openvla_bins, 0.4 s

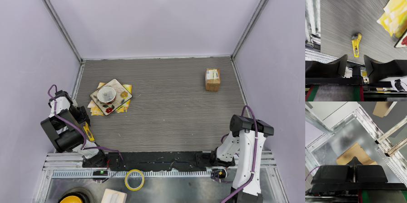R 355 481 602, 65 70 27, -61 71 -36, 0. L -396 143 956, 2 49 87, 85 -47 24, 58. Camera 944, -3 -50 -86

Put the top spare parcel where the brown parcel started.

128 128 128 128 128 128 0 128 128 128 128 128 128 170
